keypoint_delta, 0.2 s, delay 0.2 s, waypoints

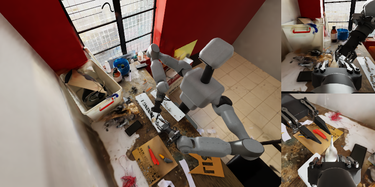R 113 1017 342, -20 73 -66, -96 0 29, 39. L 129 938 317, -54 42 73, 80 0 60, 40. Camera 1193, 0 86 52, 100 0 0

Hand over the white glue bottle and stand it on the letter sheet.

R500500501485499503517499494 L493504507506500504498500500
